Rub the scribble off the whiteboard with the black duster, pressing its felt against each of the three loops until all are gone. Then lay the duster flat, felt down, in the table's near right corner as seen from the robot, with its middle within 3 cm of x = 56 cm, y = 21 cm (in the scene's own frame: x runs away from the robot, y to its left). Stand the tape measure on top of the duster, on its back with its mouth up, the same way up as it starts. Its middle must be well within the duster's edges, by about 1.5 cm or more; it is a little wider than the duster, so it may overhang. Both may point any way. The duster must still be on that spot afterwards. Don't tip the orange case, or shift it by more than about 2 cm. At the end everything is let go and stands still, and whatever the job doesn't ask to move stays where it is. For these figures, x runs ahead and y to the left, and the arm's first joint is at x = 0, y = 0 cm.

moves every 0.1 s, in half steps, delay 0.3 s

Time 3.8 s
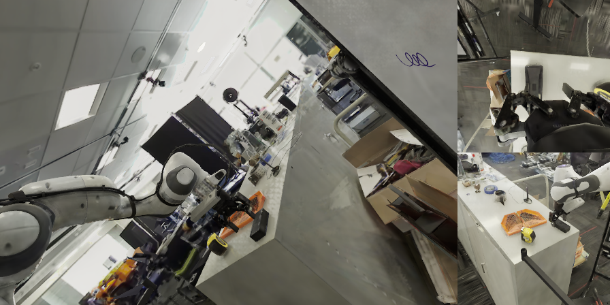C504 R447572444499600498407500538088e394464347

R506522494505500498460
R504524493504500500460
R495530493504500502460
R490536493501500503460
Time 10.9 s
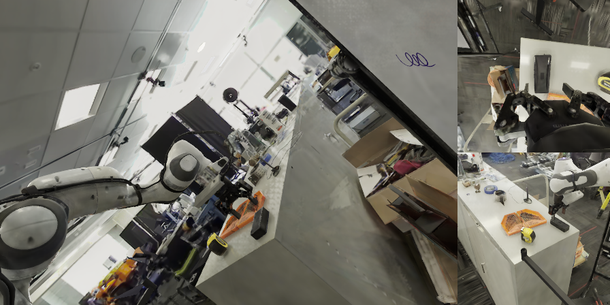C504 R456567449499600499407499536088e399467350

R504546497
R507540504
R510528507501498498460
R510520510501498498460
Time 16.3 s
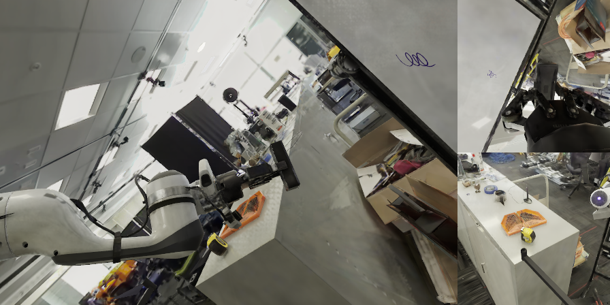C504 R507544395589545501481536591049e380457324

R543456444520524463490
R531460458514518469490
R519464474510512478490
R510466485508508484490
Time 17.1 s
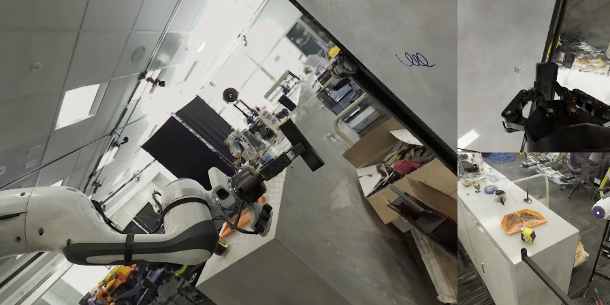C504 R519539379597517484512523597049e385457327

R502470492502504492490
R500476496503502495490
R497484496
R496492495
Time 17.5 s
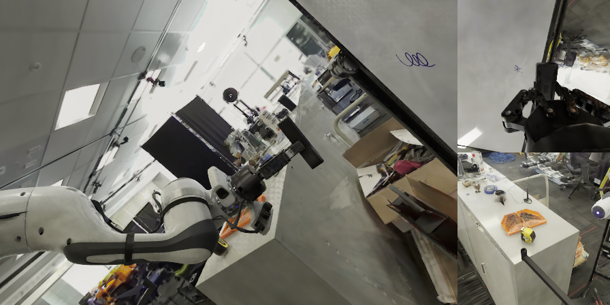C504 R520537378597514483514521597049e385457327

R495496497
R495502497
R495504497
R495506497
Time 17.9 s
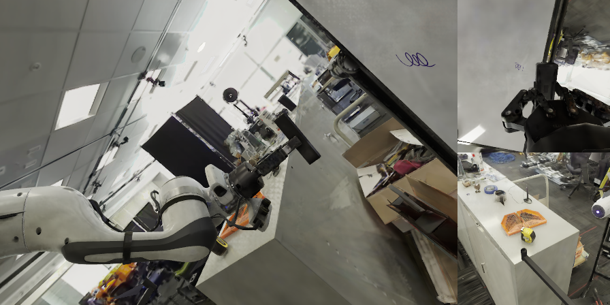C504 R521534378598512482515520597049e384457326

R495506497
R496504498
hold
hold
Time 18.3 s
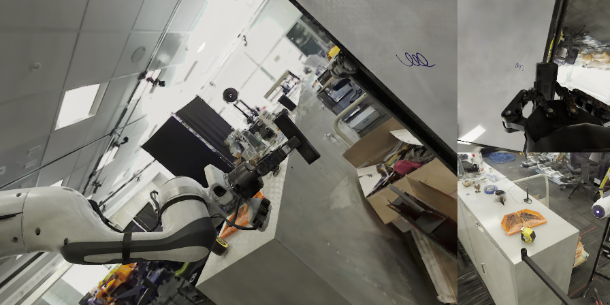C504 R520534378598513483515520597049e384457326

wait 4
R515502492499500497490
R532504483
R569508460498496492490
R603514442498494487490
R636522427497492485490
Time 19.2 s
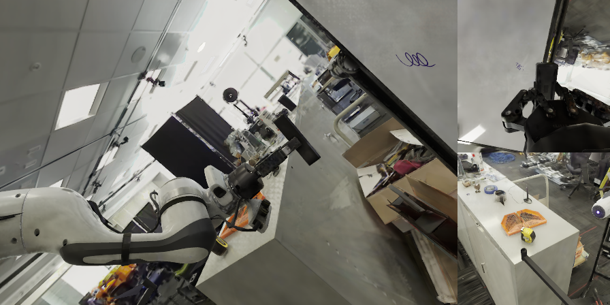C504 R520534377598512483515520597049e384457326

R657530423497492485490
R655532435498492487490
R645530448499492488490
R623526468499494493490
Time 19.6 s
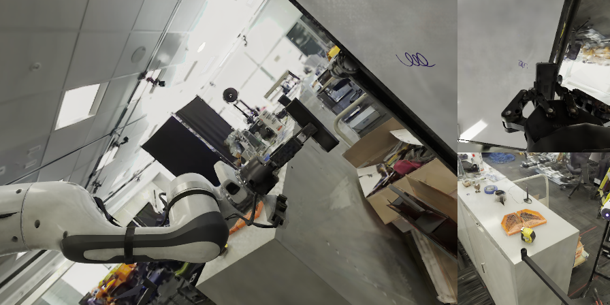C504 R531533368599504485514520597049e389458326

R605522481498496495490
R590516489
R584514490
R580514490
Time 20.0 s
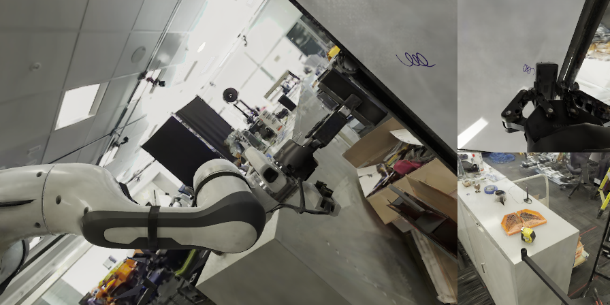C504 R548535357599498488512520597049e401461327

R581514489
R577516480
R570516474
R551518455
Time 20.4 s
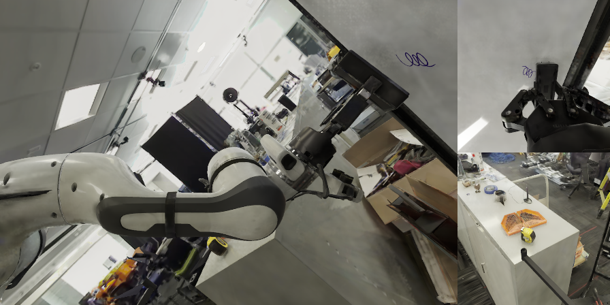C504 R557535355599496488512520597049e408464327

R536518440
R522518428
R515514420
R509512414
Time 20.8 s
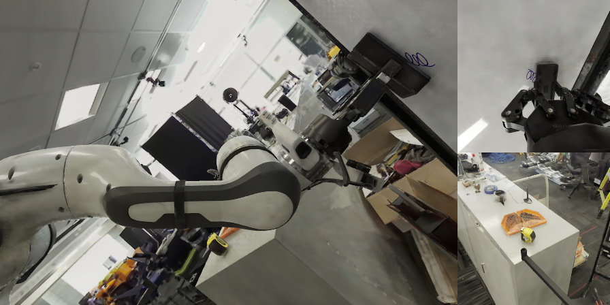C504 R563535350599496488512520597049e412466327

R504508412
R504504432
R506502455
R510500498
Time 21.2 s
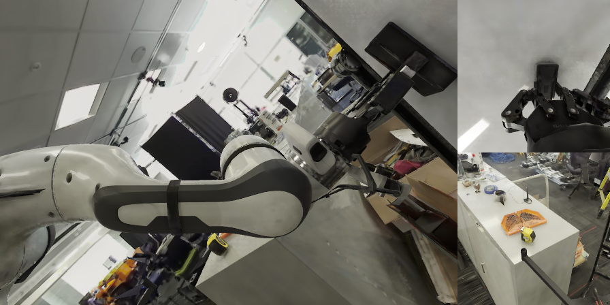C504 R564537340599496490511520597049e412466324

R516500534
R518500560
R521500579
R525502590
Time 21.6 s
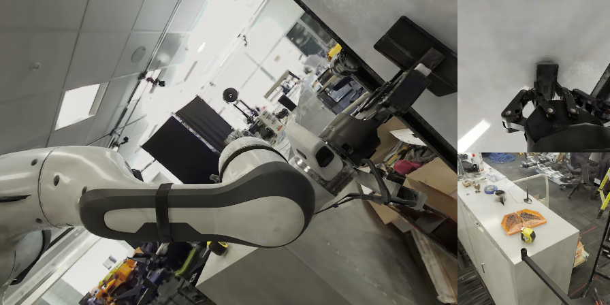C504 R563537335599497489511520597049e411465323

R529506590
R509510577496504500490
R488514566494504499490
R455514560495506502490
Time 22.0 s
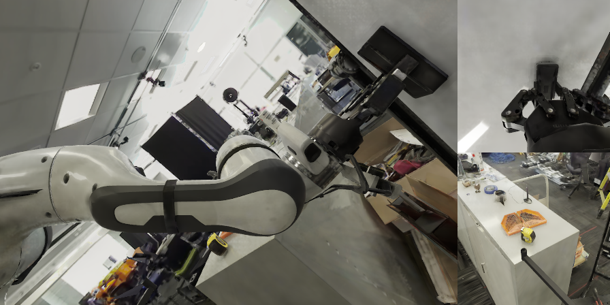C504 R563535346600497491510518598049e411465325

R426512558494506503490
R401500567494510511490
R385486575494514520490
R390474571495514522490
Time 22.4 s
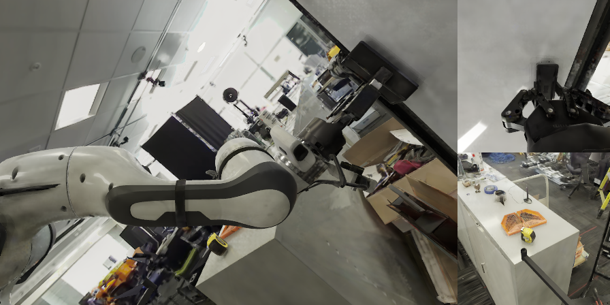C504 R560536357600497491509517598049e410465328

R400470565495514522490
R425480544494510520490
R446492525495508518490
R470502509493504512490
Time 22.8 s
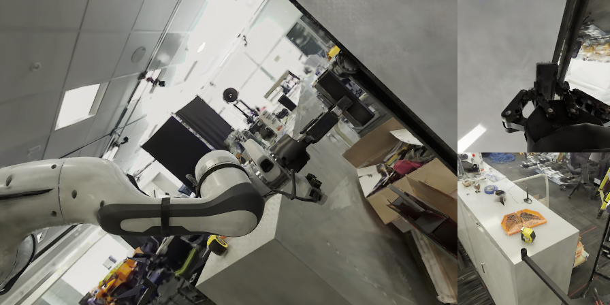C504 R546535370599505486513517598049e402462329

R485508499495504509490
R496510495494502506490
R497512496494502506490
R499510497494502506490
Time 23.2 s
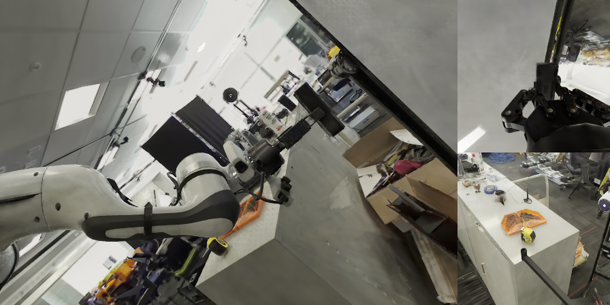C504 R538532375598510483515518597049e395460329

R499508497494502506490
R500506500495502504490
R500504500
hold
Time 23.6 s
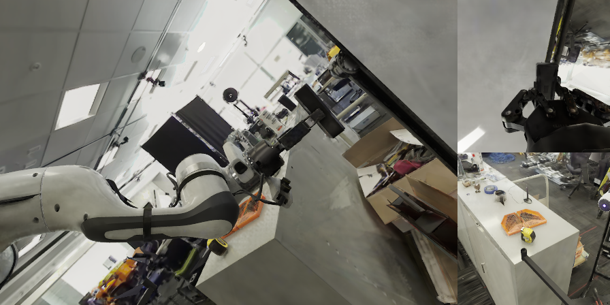C504 R538532375598511483515519597049e395460329

hold
hold
hold
R490502510497496505490
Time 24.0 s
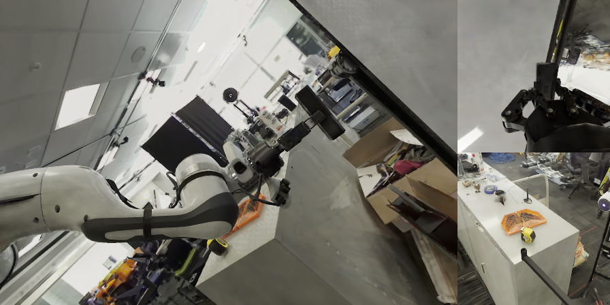C504 R537533374598512482515521597049e395460329

R476506524495490513490
R447512549489480526490
R422512565481472535490
R394514580477464544490
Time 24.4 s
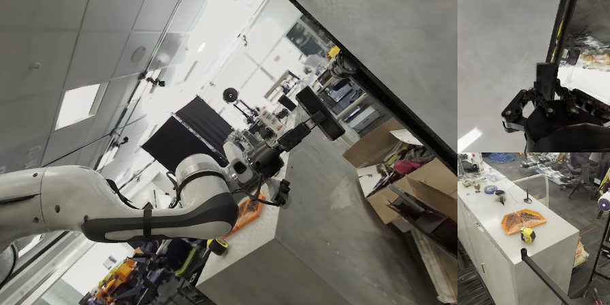C504 R537534375598514483514522597049e394459328

R377518586472460549490
R367520588471458550490
R365524587470456552490
R373528582469458549490
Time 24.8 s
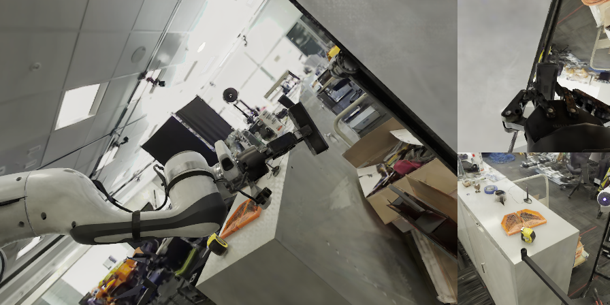C504 R527537387594533495494530595049e389458327

R405524556477470535490
R409528551477470535490
R433528532481478526490
R420532544478474533490
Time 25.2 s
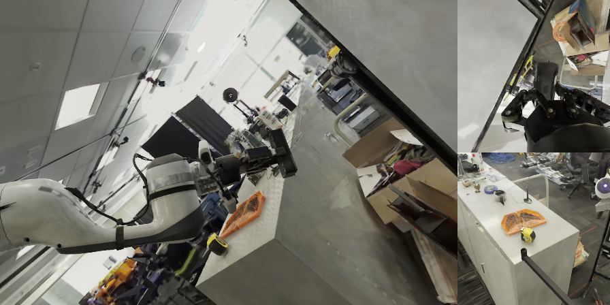C504 R509540402582557509465536586049e382457324

R437526530482480525490
R417530544478474533490
R401536554471470541490
R380542568467464550490
